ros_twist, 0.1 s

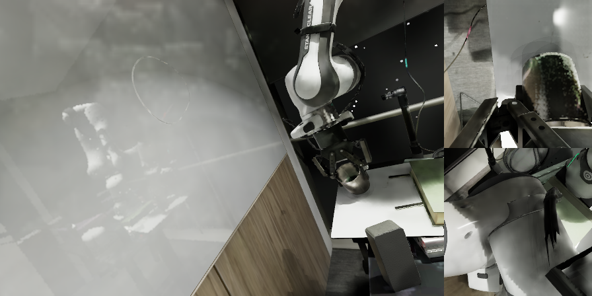R 344 3 103, -15 17 -97, -99 -3 15, 62. Camera 214 601 445, 63 -75 -18, -74 -52 -43

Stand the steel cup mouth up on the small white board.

twist: {linear: {x: -0.039, y: 0.018, z: 0.036}, angular: {x: 0.79, y: -0.17, z: -0.04}}
gripper: {position: 0.022}
